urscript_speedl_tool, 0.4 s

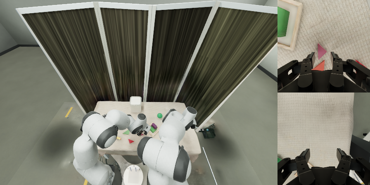R 375 954 428, -1 100 0, -5 0 -100, 61. L 22 1095 460, 0 100 0, -50 0 -87, 36. Camera 1147, 0 72 69, 100 0 0

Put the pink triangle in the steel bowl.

speedl(in_tool([0.000, 0.000, 0.000, 0.00, 0.00, 0.00]), a=5) # right
rq_move(72) # right
speedl(in_tool([0.004, -0.002, 0.066, 0.00, 0.00, 0.00]), a=5) # left
rq_move(146) # left
